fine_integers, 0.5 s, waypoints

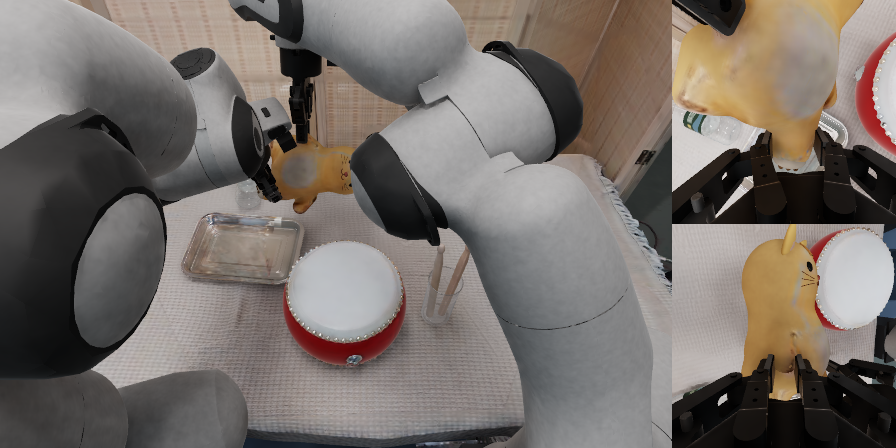R 566 84 299, -32 4 -95, -94 11 32, 19. L 489 152 225, 28 -16 -95, -88 -43 -19, 38. Camera -113 24 804, 65 0 -76, -2 -100 -2
56564,8375,29917,19278,-21707,-3571,1899,48927,15172,22485,-25979,16645,-5115,3831

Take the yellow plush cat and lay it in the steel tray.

56579,8665,29971,19308,-21732,-3605,6,49131,15135,22444,-26160,16509,-5051,19
